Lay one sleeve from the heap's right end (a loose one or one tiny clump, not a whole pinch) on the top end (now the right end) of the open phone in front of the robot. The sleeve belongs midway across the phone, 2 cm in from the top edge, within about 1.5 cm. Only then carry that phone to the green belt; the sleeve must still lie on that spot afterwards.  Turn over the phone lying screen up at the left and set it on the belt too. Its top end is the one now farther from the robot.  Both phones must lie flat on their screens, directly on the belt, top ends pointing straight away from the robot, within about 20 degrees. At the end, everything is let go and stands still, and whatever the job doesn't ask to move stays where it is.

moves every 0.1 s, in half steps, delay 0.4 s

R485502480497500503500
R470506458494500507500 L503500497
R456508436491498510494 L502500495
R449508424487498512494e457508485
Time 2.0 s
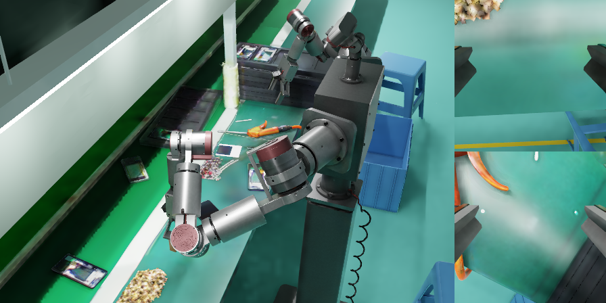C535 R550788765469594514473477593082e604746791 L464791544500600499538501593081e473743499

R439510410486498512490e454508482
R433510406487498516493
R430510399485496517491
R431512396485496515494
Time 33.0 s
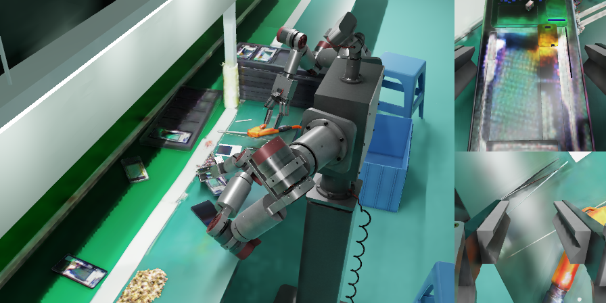C535 R545794717470591471432500573039e594757782 L484811655470570564591501542079e494771541

L377498468497464499490
L378496470497466499490
L378494472500466500490
L378496470500464500490
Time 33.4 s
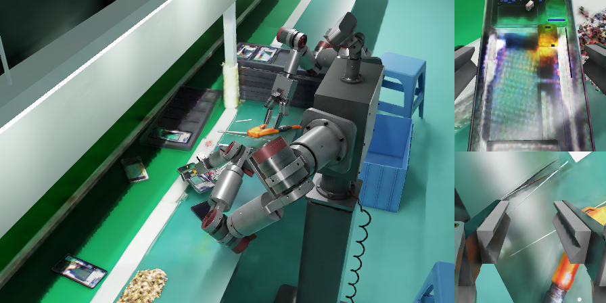C535 R545794717470591471432500573039e594757782 L464807651459571557580499559079e490768542

L380500471498466501490
L383500472500466500490
L398520477502472499490
L415538483500478500490
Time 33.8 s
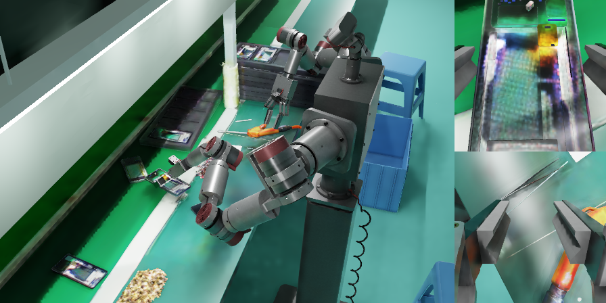C535 R545794717470591471432500573039e594757782 L437807643445572542561500579079e487764545

L446550490500486500490
L470554495501492502490
L486546497
L496536500
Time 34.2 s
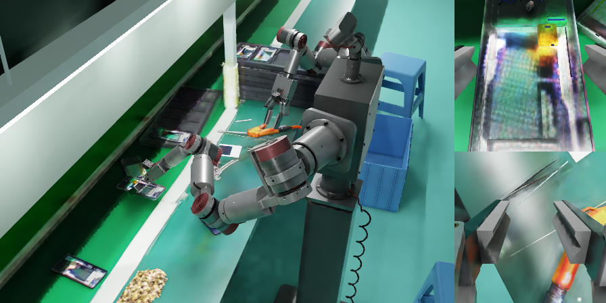C535 R545794717470591471432500573039e594757782 L414811636438573528541499591079e484760550

L497518499
L499504498
hold
hold
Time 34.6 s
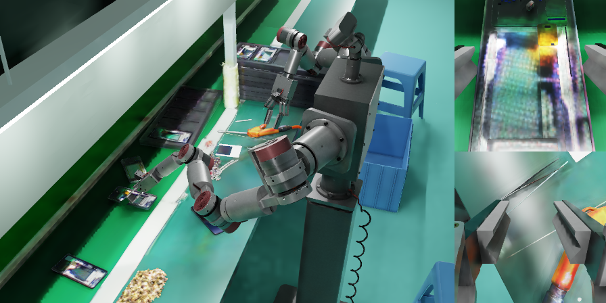C535 R545794717470591471432500573039e594757782 L407821635436572525536499593079e486760552

L500502500
L500504500
hold
L500504500
L501504502
L500504500
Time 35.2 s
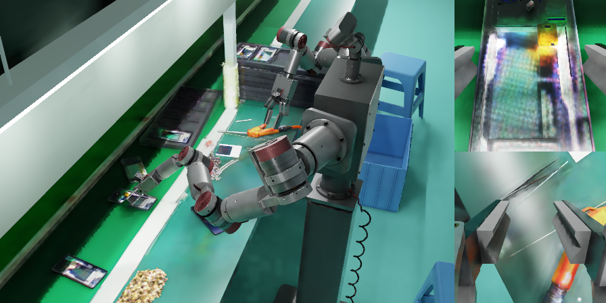C535 R545794717470591471432500573039e594757782 L407822635436572525536499593079e486761552

L500506500
L500504500
L500504500
L500504500
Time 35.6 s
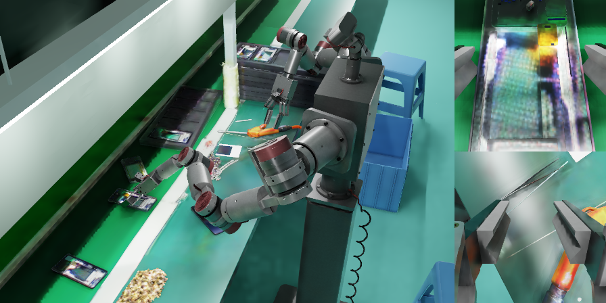C535 R545794717470591471432500573039e594757782 L407823635436572525536499593079e486761553

L500500500
hold
hold
hold
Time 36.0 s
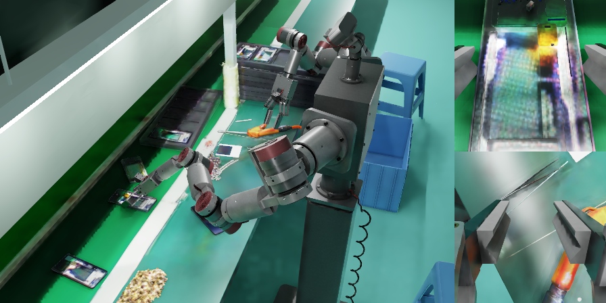C535 R545794717470591471432500573039e594757782 L407823635435572525536499593079e486761553

L500500500500500500514
hold
hold
hold
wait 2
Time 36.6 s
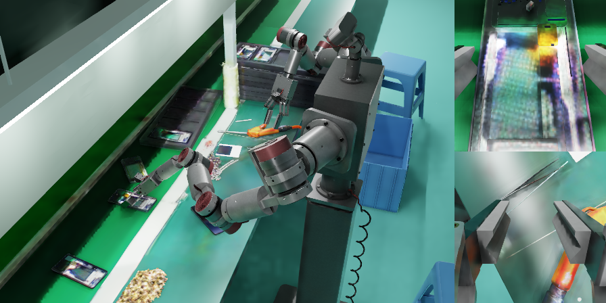C535 R545794717470591471432500573039e594757782 L407823635435572525536499593080e486761553

L500496500
L500490500
L500484500
L500478500
L506458498
L510442494
L537440478503506503500
